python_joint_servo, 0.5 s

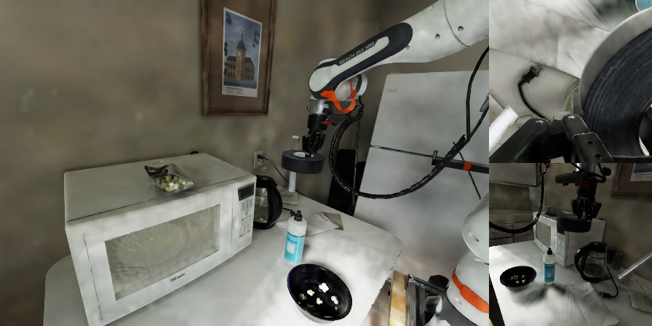R joints -25 -10 -1 -123 1 118 -20, 468 -224 366, 5 0 -100, 13 99 1, 42. Camera 190 538 573, 59 -75 -30, -77 -64 5
arm.servo_j([-0.435, -0.168, -0.022, -2.153, 0.024, 2.057, -0.347])
arm.gripper.move(0.042)

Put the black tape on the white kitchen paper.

arm.servo_j([-0.471, -0.218, -0.080, -2.303, 0.014, 2.168, -0.450])
arm.gripper.move(0.002)
